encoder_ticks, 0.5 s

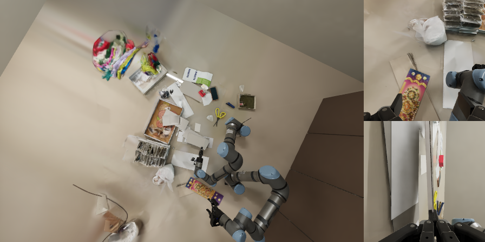R joints -29 -137 -76 -130 68 84, 413 -48 75, -12 -96 -26, -3 -26 97, 3. L joints -45 -54 -110 -85 70 41, 378 364 423, 48 -1 -88, -1 -100 1, 88. Camera 680 -280 1434, 1 -4 -100, -99 -12 0
1714,489,1181,565,2826,2998,3,1535,1435,797,1076,2844,2516,88

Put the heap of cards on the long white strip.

1714,501,1143,665,2838,2971,18,1535,1435,797,1076,2844,2516,88
